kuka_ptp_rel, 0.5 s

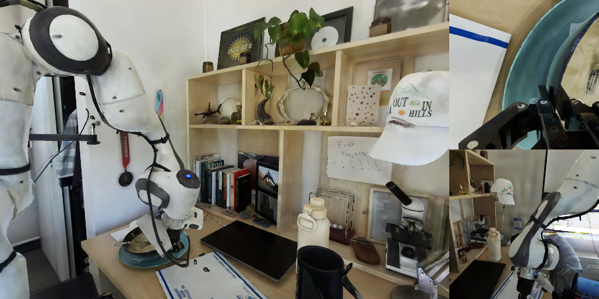R joints -19 10 28 -150 63 151 -63, 406 135 53, 2 52 -85, -21 84 51, 14. Camera 88 -553 497, 65 75 -12, 76 -66 0

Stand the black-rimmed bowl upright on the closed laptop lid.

PTP_REL {A1 0.15, A2 -0.29, A3 0.00, A4 -0.23, A5 0.68, A6 0.15, A7 -0.74}
GRIP(0.1)
